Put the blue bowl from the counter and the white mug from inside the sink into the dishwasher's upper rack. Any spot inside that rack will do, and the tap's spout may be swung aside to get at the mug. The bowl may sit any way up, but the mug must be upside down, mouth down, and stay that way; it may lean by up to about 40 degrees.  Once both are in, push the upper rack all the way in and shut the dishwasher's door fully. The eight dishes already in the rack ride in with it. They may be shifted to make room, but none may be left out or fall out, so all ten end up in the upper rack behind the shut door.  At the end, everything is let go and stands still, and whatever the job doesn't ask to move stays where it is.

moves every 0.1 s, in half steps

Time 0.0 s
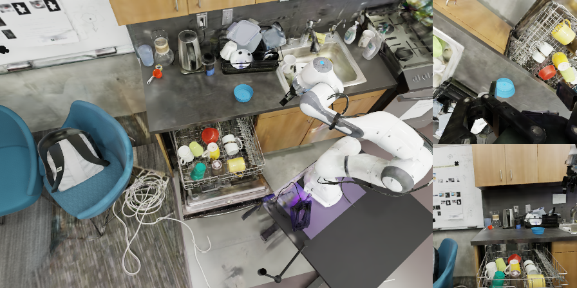C563 R587775456488596527432512428088e672727347

R488522490499494498460
R476544483497488497460
R462566473497480495460
R452578470497476495460
R447582468497474497460
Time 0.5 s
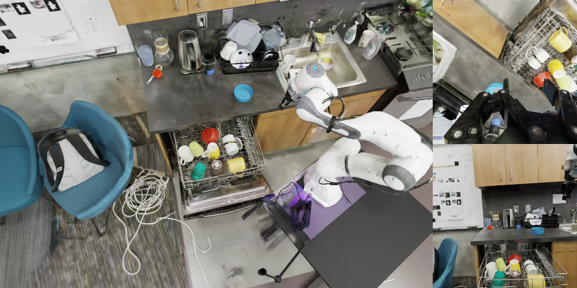C563 R583783452490597524438512422051e673726349

R447584466497474497460
R447582466496474499460
R447582466496472499465
R445582466496472499474
R445582466494472498484
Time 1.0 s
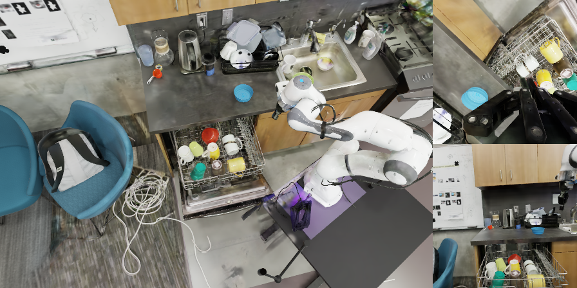C563 R574799446490598519451512414003e672723355

R445582466495474496494
R445582466495474496500
R445582468495474496500
R445582468494474498500
R445584468494474498500
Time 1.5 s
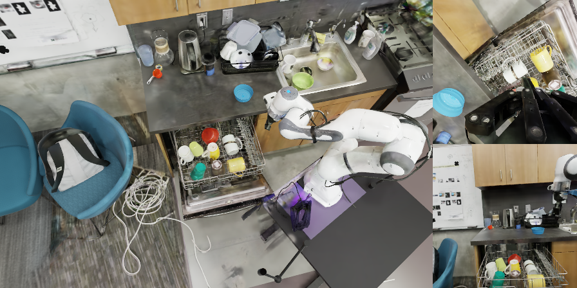C563 R566814440491599515465511407000e666718363

R445584466494474498500
R443584465495472496500
R443584465495472496500
R443584465495474496500
R443584465492474498500
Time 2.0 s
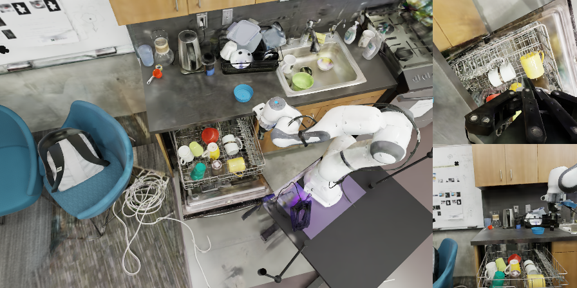C563 R558829433493599511480510402000e655713372

R443586465492474498500
R443584465492474498500
R441584467493474496500
R437582466493474496500
R434582467493474496500
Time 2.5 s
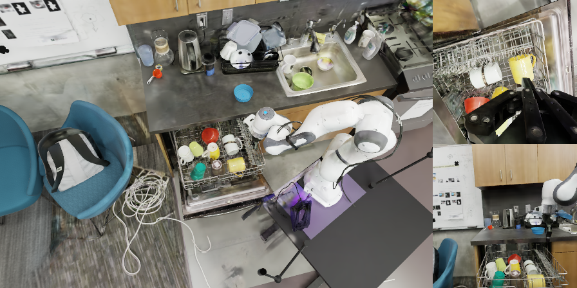C563 R551845427496600507496507400000e640711382

R434582469493474496500
R433584471495474496500
R433584471495474496500
R435586471495474496500
R437588472495476496500
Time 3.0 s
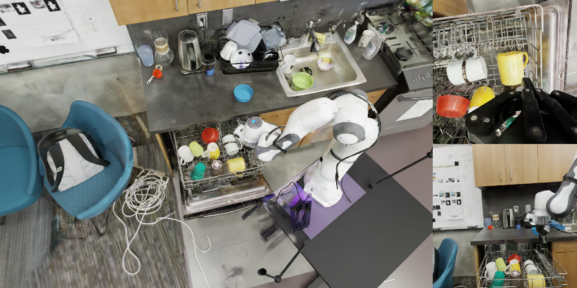C563 R542860420499600502510503401000e622714392

R441590475497478497500
R444592476496478499500
R451596476496484499500
R455598475498488499500
R463600477498492501500
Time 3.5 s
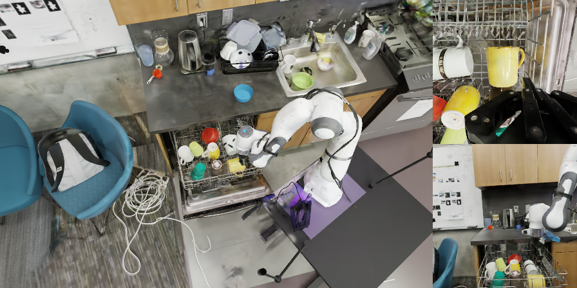C563 R536876415501600500521500402000e606721400

R468600481
R474590480
R479578479
R484550477
R486526475
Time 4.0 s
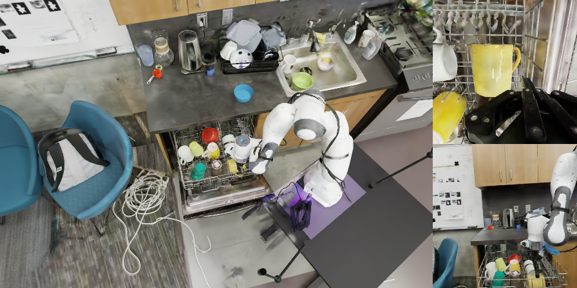C563 R535891409501600498523498403000e593730403

R491506473
R494496471
R500494456
R505494437
R512494420
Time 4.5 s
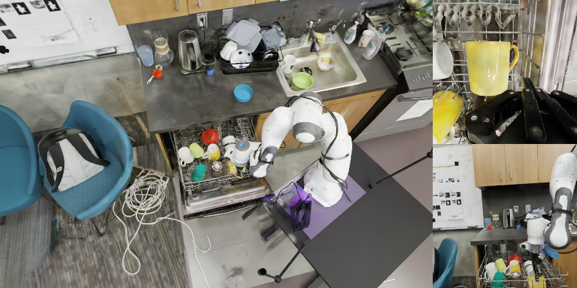C563 R534892404501600499522499403000e591730401

R519494412
R521492410
R523490419
R520486437
R518486451
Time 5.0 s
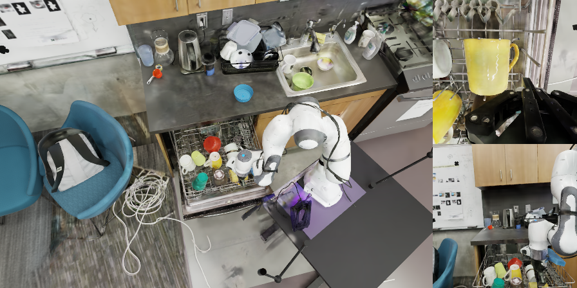C563 R537893390501600499523498403000e590730394

R515484463
R512484470
R513484475
R513484475
R512484479
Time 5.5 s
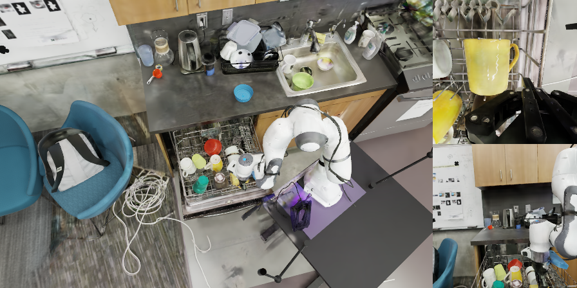C563 R538893386501600499523499403000e590730392

R513484477
R513484477
R513484477
R512484480
R510484486
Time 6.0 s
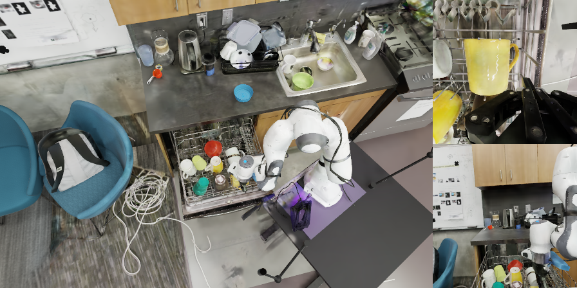C563 R538893383501600499523499403000e590730390

R509484490
R508484492
R508486494
R506488493
R504494495
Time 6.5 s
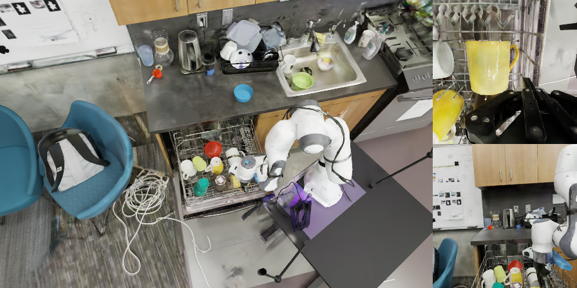C563 R539891382500600500522500403000e592728389

hold
hold
R499504498
R499504498
R499504498
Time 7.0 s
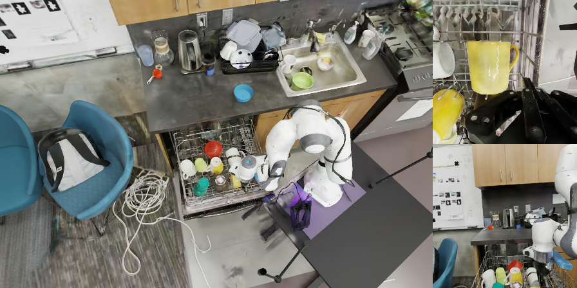C563 R540891383500600500522500403000e593727389

R499504498
R499504498
R499504498
R499504498
R499504498
R496478505
R496454515
R496434538502500499500
R501418563
R509418588506498500500
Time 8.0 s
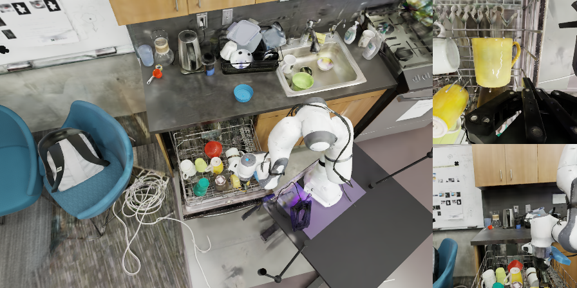C563 R538885385499600500522501402000e597724390

R514424604506500500500
R522434608506500500500
R524440608507500498500
R522442606507498498500
R522442608507498498500
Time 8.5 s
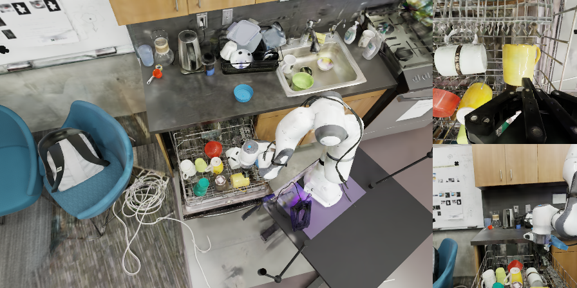C563 R539875400498600504522505403000e608719393

R522442608507498498500
R522442608
R522444608504500499500
R522444606504500499500
R523444604504500499500
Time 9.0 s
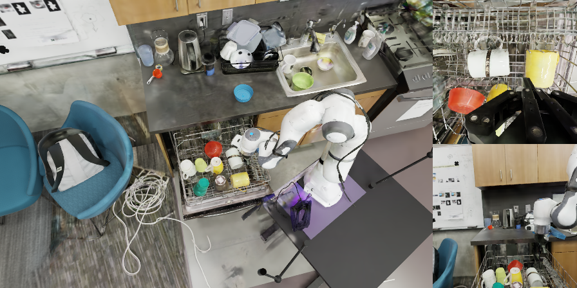C563 R541868415497600508522508403000e615716394

R523444604504500499500
R523442604504500499500
R522442606505500497500
R520442605505498497500
R518442607507498498500
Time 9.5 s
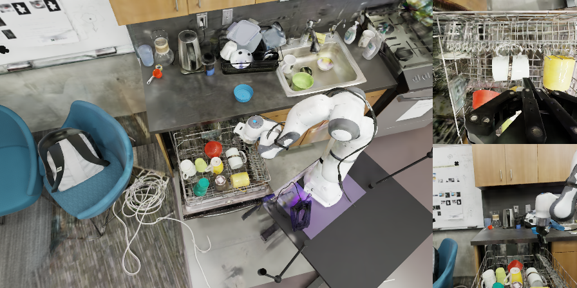C563 R543860430496599511521512403000e622714394

R515444608507498498500
R517444609507498498500
R519444611505498497500
R519446611505498497500
R520446614505498497500
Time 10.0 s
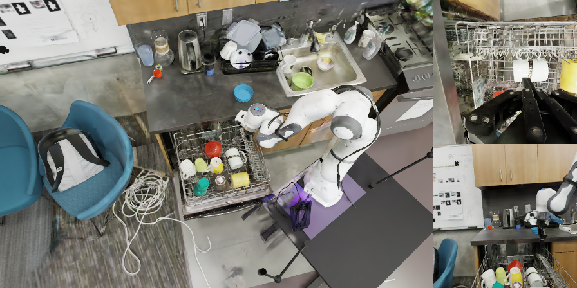C563 R544851447495599515521516404000e626713395

R519448611
R519448611505498497500
R519450611
R519452611505498497540
R518454613503498497540
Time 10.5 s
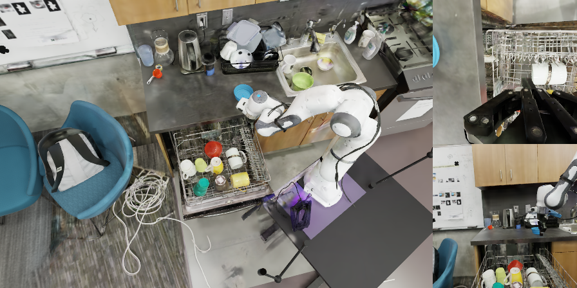C563 R546844463494598519521520404008e627713396

R518458615503498497540
R515464616503500497532
R513472618501500496522
R511478617499500496513
R508484619
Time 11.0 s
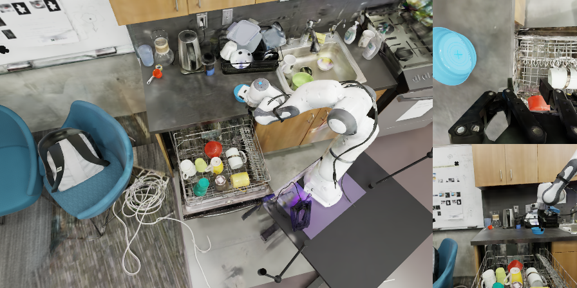C563 R547837480494597522521523405044e626714399

R504490618
R505496595
R505498587
R505500578
R506498574
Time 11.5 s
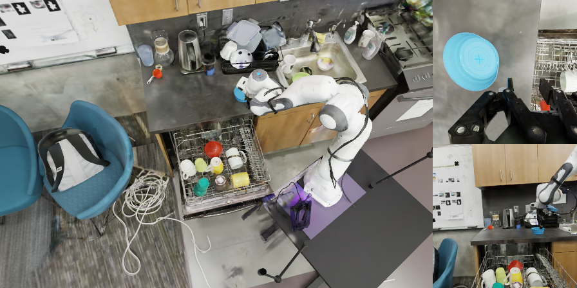C563 R546837492494597523521523405044e621716404

R507496571
R509496557
R511496551
R512496547
R512496547
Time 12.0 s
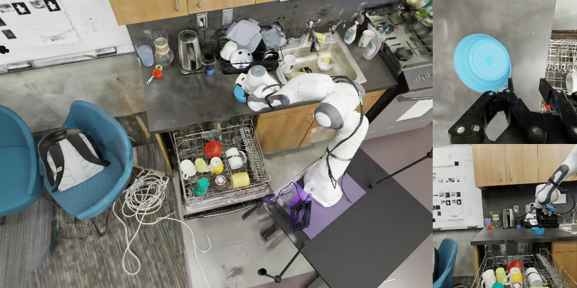C563 R545836498495597523521523405044e619717407

R514496547
R514496547
R514496547
R513496541
R515498535
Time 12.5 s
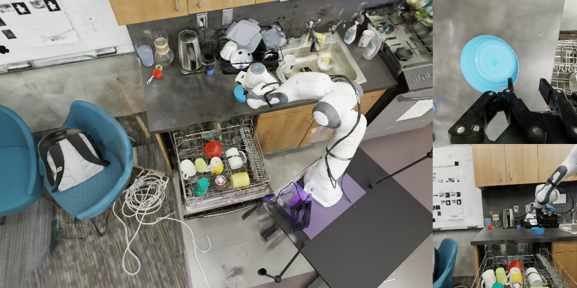C563 R545836501495597523521523405044e617718409

R514498531
R515498527
R515496527
R515496527
R514496525
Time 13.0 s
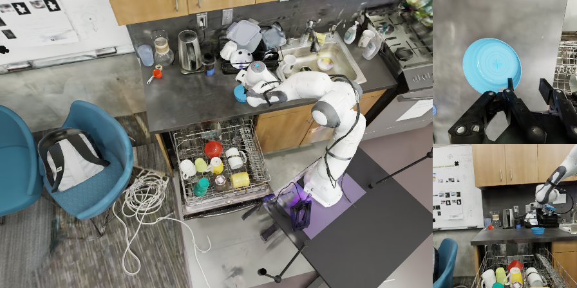C563 R546836504495598521521522405044e617719410

R510498517
R502500507
hold
R497502497
R497500495
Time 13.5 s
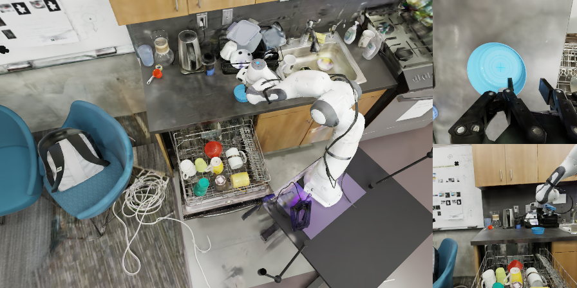C563 R547836506496598521522521405044e616719411

R497500495
R497498495
R497498495
R499498496
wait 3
R500520500
R498540501
R496562505
R495580511
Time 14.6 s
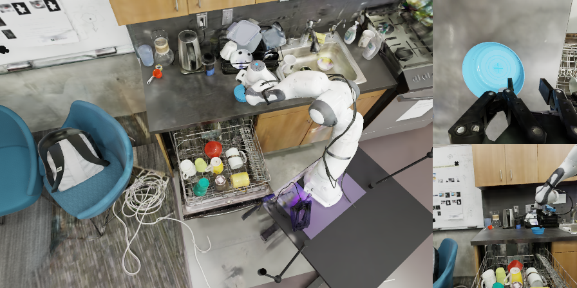C563 R547839505496598520522520405044e615720412

R494580515
R495572517
R496548515
R496526515
R496510513505500505460
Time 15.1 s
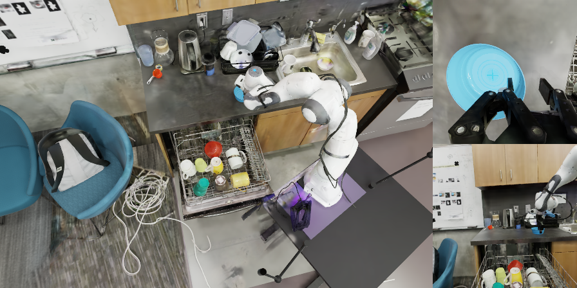C563 R546850505497598519522519404043e610724416

R496502513505500505460
R499502512503500505460
R499502510503500503469
R500504508501498502479
R501504504502498501489
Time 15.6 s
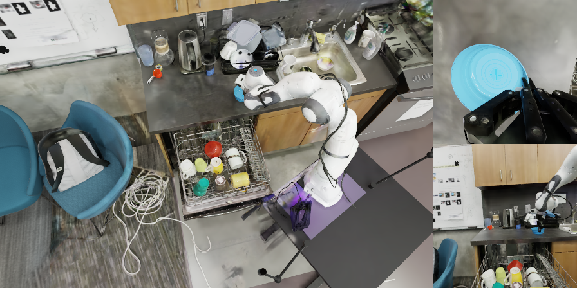C563 R546850507495598521521521405003e610724416

R499504502
R500504500
R501504498
R501504498
R501504498
R502504499
R502504499
R503488497
R503472497
R502454494
R504434493
R505426491
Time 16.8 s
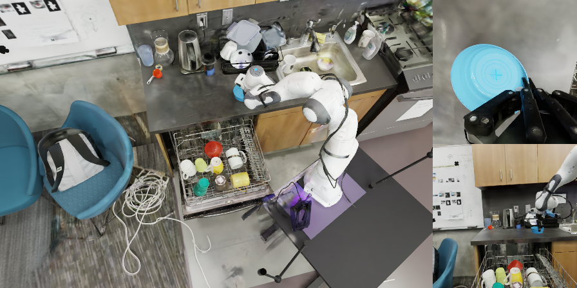C563 R545848507494598521522522405003e611723416

R509426490
R508440492
R508456492
R508470492
R510476493
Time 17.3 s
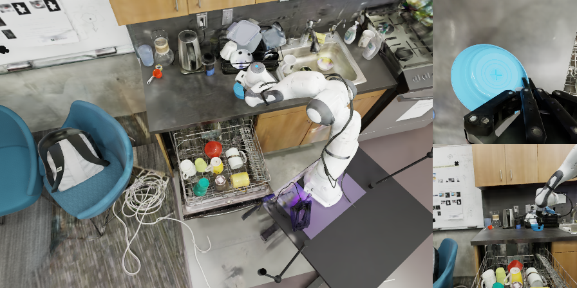C563 R545842507494597522522522405003e614721413

R510478494
R507478496
R505482497
R502488499
R502496501
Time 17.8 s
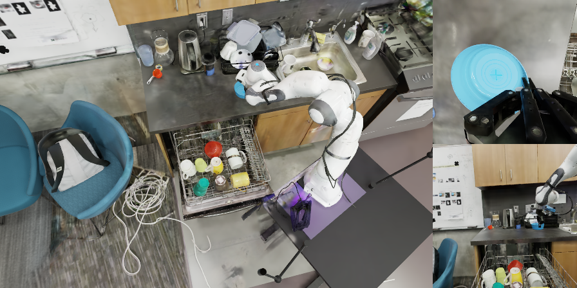C563 R546839506495598521523521405003e615720412

hold
R499506502
R499506502
R499506502
R499506502
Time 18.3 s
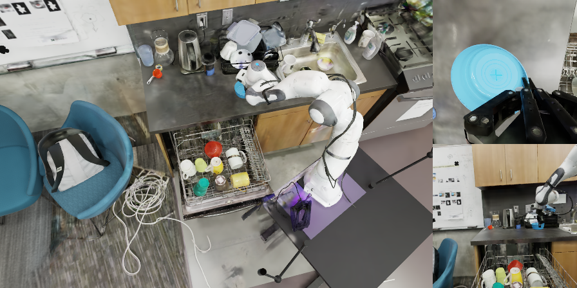C563 R546839506495598521522521405003e615720412

R499506502
R498506501
R498504501
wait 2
R497498503
R497498503
R491498479
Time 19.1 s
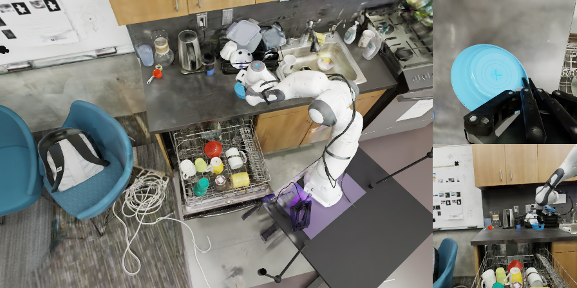C563 R546839506496598521522521405003e615720412

R484498454
R479498428
R478498409
R481492399
R486490396
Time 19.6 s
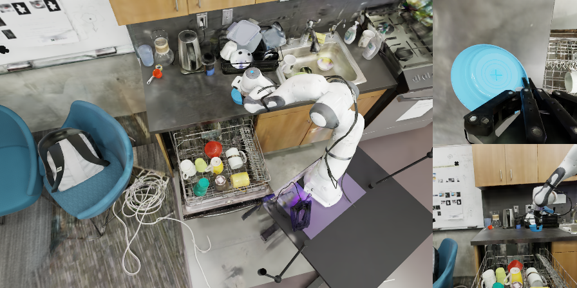C563 R541841494497598521522521405003e615719408

R488488395
R488488395
R487488397
R487490397
R487490397
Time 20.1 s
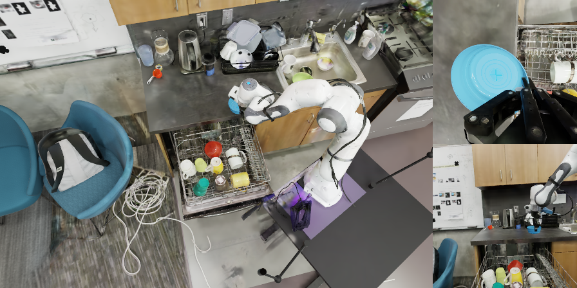C563 R536840477497598521522521405003e618716402

R487490399
R487490399
R489490399
R488496401
R490500402
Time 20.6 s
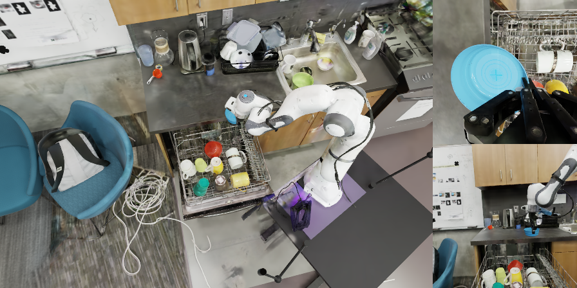C563 R531841460496598521522521405003e621715398

R491516408
R491530414
R492550433
R491568450
R492584471
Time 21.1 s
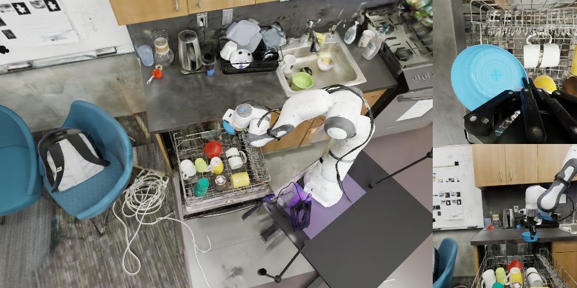C563 R529847446496598522522522405003e618715397

R491594487
R492600498
R493600504
R492600512
R489598516
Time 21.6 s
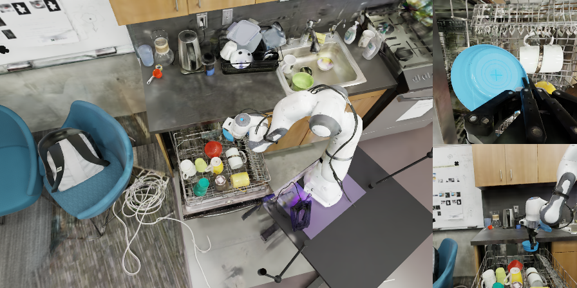C563 R529865445496598521522521405003e607721402

R484596518
R483596518
R481596515
R481598515
R481594515
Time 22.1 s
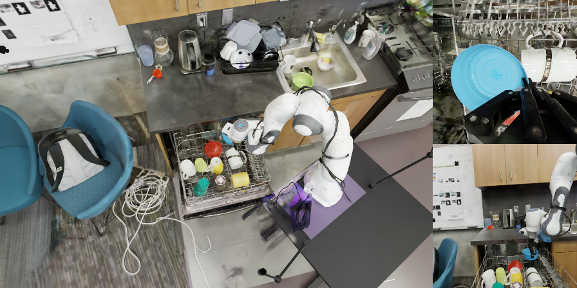C563 R528882447496598521522521405003e595730408

R481588517
R483578518
R483568518
R486546515
R487526509
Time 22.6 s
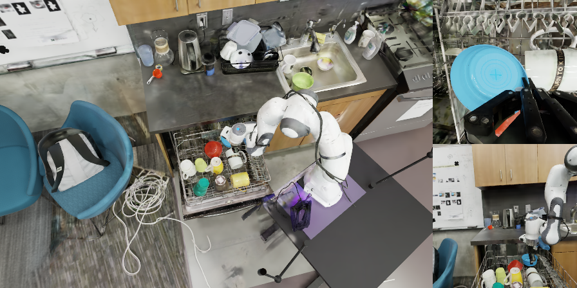C563 R526894449496598521522521405003e586738410

R494514507501500502522
R496506505501500502522
R497502503499500502519
R498502501499500502510
hold
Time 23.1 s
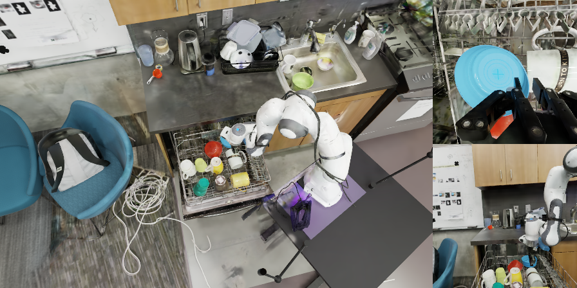C563 R526895450495598521522522405025e585740410

hold
hold
hold
hold
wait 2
R501476496
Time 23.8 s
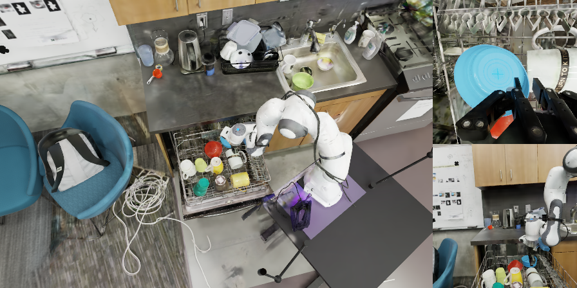C563 R526896450495598521522522405025e585739411

R503454490
R504420485
R508390477
R520376474
R527372472
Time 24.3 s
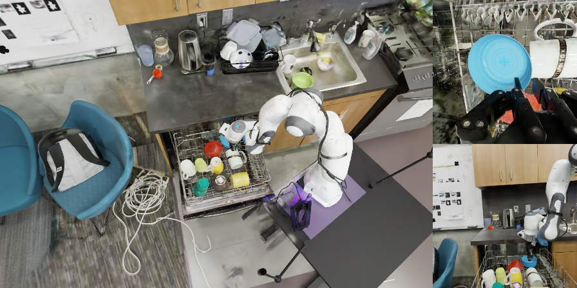C563 R523884450493597522521523405025e591733409

R533390472497500495500
R535410472497498495500
R536444475496498493500
R533468478496498493500
R531484480496498493500
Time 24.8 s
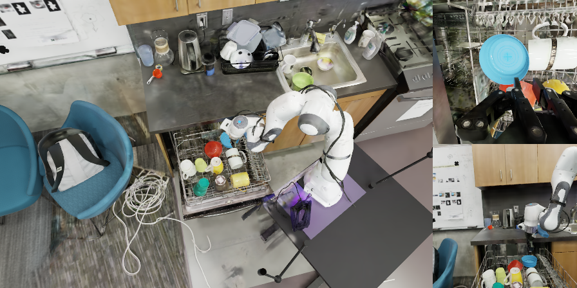C563 R524872449492597523521524405025e600725406

R526490482496498493500
R524492482495498495500
R521490483495498495500
R518490486
R513490491
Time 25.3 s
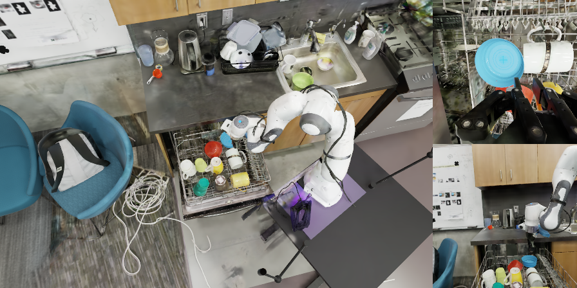C563 R526871447494598521522522405025e602724406

R507492496
R502496499
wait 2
R498504501
R498504501
R498504501
R498504501
R498504501
R498504501
R498504501
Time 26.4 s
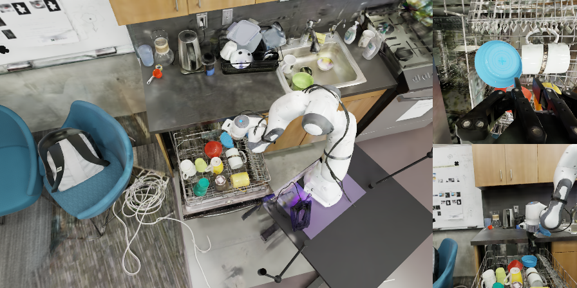C563 R527870446495598521522521405025e604723405

R512484516501508502476
R526464532501514504476
R549432553502524507479
R570404569502532509489
R587382576504536509500
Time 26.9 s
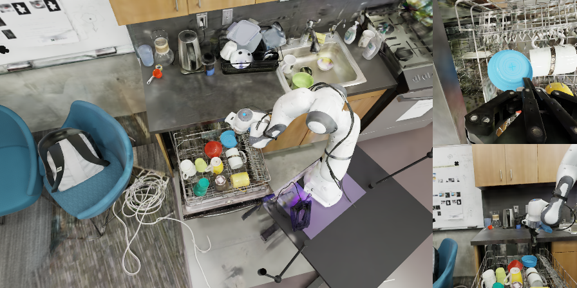C563 R532864455494598521510522403000e609720404

R595372576503536511500
R600372574503538511500
R600378572501538511500
R594396564501536511500
R584414557501532511500
